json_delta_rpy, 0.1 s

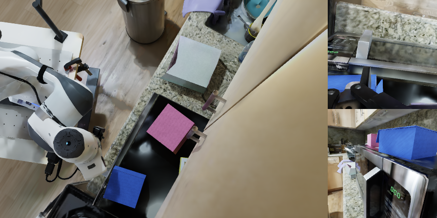R 419 -249 419, -1 -1 -100, 19 98 -1, 87. Camera 643 -263 1517, -2 17 -99, 99 14 0

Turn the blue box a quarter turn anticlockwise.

{}
